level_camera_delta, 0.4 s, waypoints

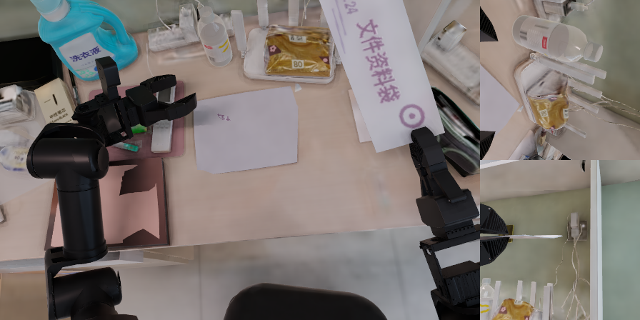R 211 612 218, -26 -21 94, -5 98 20, 2. L -215 758 417, 78 36 52, 62 -36 -69, 94. Camera 882, -13 95 30, 99 13 0

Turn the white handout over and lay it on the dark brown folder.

R500500500500500500498 L650559521483515533500
